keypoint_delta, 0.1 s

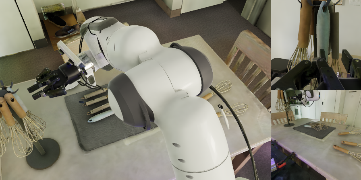R -344 631 505, -77 3 -64, -64 0 77, 33. Camera 958, 0 77 63, 100 0 0

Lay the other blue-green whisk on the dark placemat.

R503519466484502512488502526
